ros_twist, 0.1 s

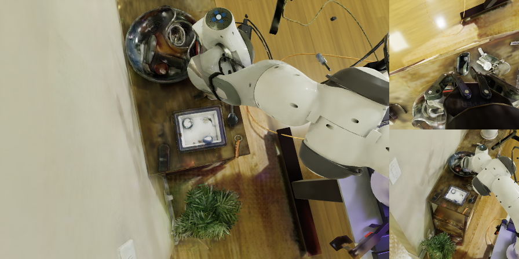R 419 -507 18, -3 -1 -100, 33 94 -1, 45. Camera 578 -98 1228, -4 -16 -99, -98 20 0

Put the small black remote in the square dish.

twist: {linear: {x: 0.005, y: 0.001, z: -0.003}, angular: {x: 0.00, y: 0.00, z: 0.00}}
gripper: {position: 0.045}
